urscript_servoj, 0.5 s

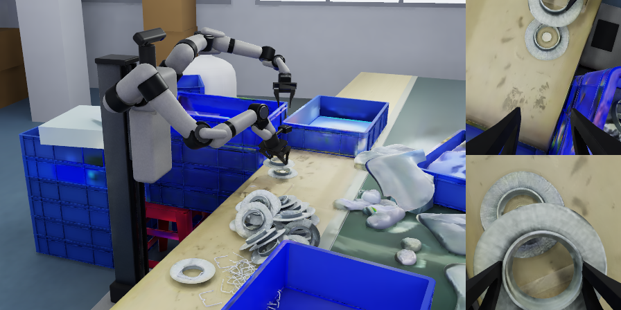R joints -32 -15 -55 -82 18 75 -9, 419 238 70, 19 43 -88, 92 -39 1, 70. L joints -52 94 -48 -86 33 -9 -79, 379 457 238, 13 -45 -88, -96 -28 0, 44. Camera 921 -1651 801, -32 88 -34, 94 35 0
servoj([-0.5515, -0.2559, -0.9575, -1.4235, 0.3108, 1.3084, -0.1564]) # right
rq_move(58) # right
servoj([-0.9035, 1.6399, -0.8450, -1.5059, 0.5801, -0.1623, -1.3814]) # left
rq_move(131) # left

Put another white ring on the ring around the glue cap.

servoj([-0.5487, -0.6017, -0.9661, -0.8374, 0.1641, 1.0543, -0.2183]) # right
rq_move(94) # right
rq_move(127) # left
